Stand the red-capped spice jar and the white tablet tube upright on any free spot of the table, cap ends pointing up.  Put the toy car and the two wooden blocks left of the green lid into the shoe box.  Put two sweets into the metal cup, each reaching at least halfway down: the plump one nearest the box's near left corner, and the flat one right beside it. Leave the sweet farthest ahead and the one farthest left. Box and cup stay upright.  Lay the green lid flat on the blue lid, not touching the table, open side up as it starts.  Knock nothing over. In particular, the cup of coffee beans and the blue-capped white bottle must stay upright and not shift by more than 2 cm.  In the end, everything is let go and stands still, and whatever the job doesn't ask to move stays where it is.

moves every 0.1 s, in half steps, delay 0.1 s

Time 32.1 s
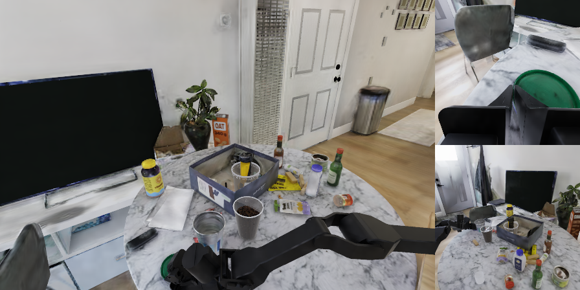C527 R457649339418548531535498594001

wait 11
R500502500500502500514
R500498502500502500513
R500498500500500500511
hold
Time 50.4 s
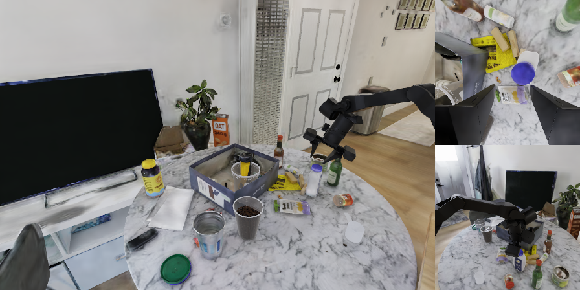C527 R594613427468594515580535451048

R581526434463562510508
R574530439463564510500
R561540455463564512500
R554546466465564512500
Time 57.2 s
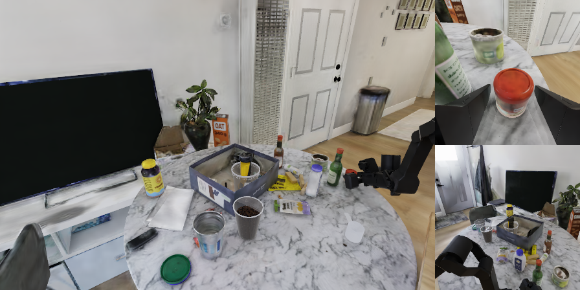C527 R643647452476541588596500527066

hold
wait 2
R500482502
R500466502
R500448504
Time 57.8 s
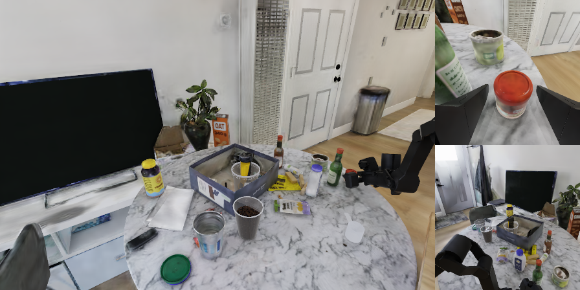C527 R644644452476541588596500527066

R500440504
R500420504498500498500
R501404506
R496388515494498497500
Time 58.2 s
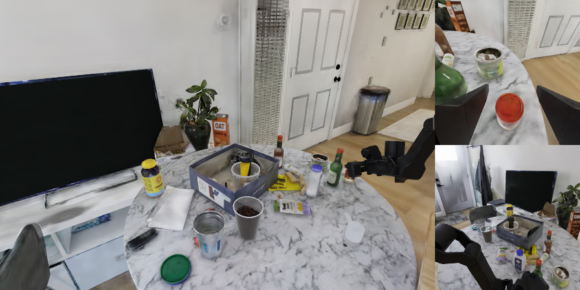C527 R644629453476543587596500527066

R489378525491496493500
R478392539489492489500
R469410548486490487500
R456438551484488486494
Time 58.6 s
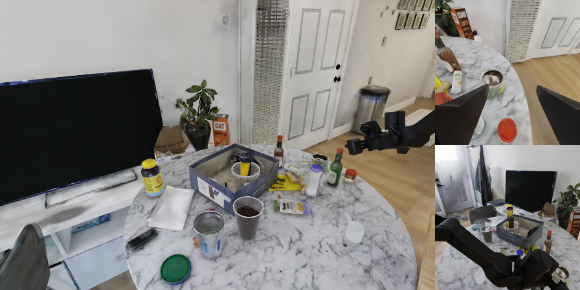C527 R641610459475549583595496531066

R443458549480486484494
R424492539472482483492
R407514529468480484494
R393544512464480484490
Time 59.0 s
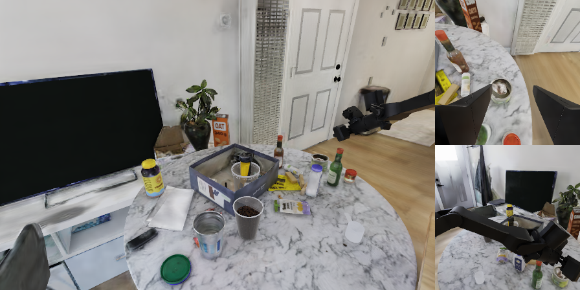C527 R628603468472564571590492542053

R387564501462482482500
R390580492463486480500
R396586488465490480500
R416588489474496481500
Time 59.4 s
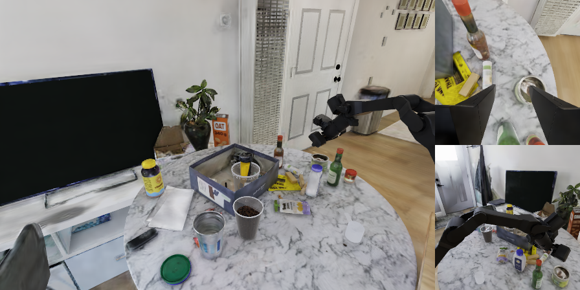C527 R605617468474583549583493555046

R432586490480498482500
R459568495488500487500
R480550498495500493500
R496522502
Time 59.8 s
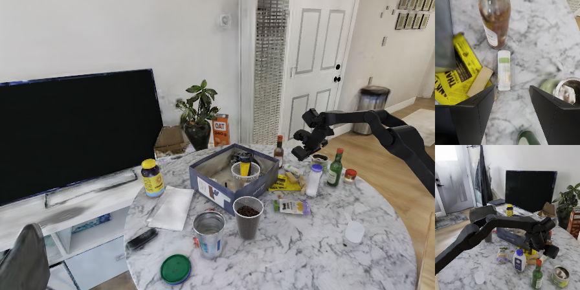C527 R593633466483591538581491558046

R500506502
hold
hold
R498514502
R494530503498502498500
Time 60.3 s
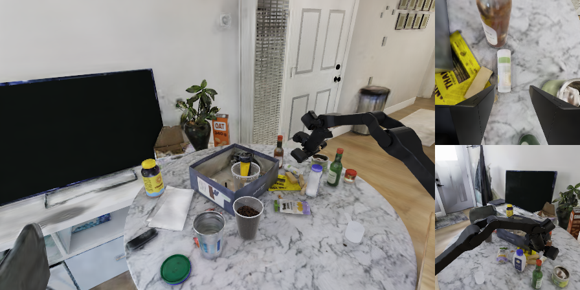C527 R593634466483591538581491558046

R490552503498502496500
R488564503497500494500
R492560503
R494550499
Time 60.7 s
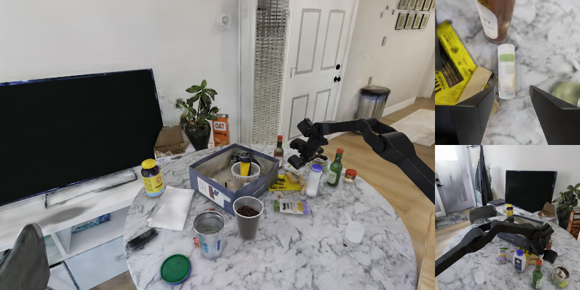C527 R591645467486592537581490557046

R494534499
R498528498
R498514500500500500460
R500506500500500500460
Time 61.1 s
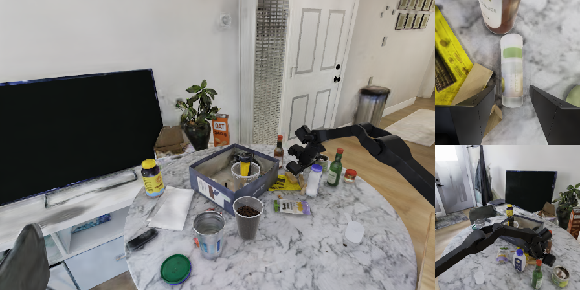C527 R590651466486592536581489557038

R500500500500500500469
R500500500500500500476
R500500500500500500476
R500500500500500500476
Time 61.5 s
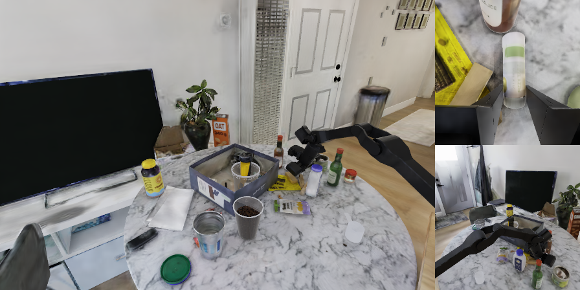C527 R590652466486592536581489558025

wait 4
R498482498
R498464496502496500490
R493442493504490498490
R486432487506484495490
R481426478507478493490
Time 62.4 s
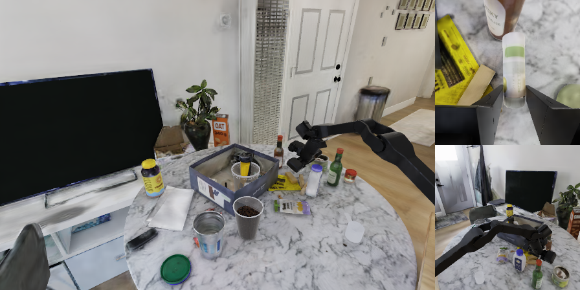C527 R589644465486592537579488560025

R479422472507474491490
R474414463511466489490
R466404454513460488490
R459398442518450484490
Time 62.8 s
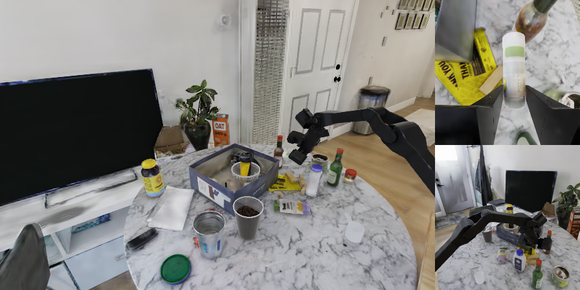C527 R583624458483590540561478576025

R454396435522444481490
R447408428524440479490
R446418430526438479490
R436432435530438480490
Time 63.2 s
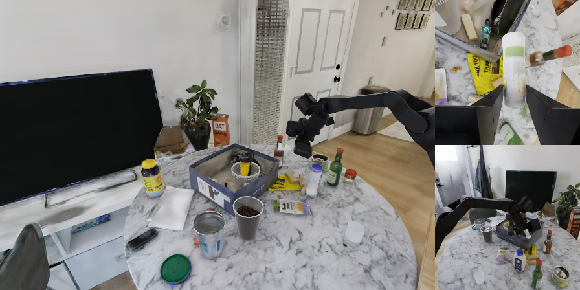C527 R575607446477586545527461588025

R431444441530438480490
R423454446532438480490
R419460447534438480490
R415470447534442480490
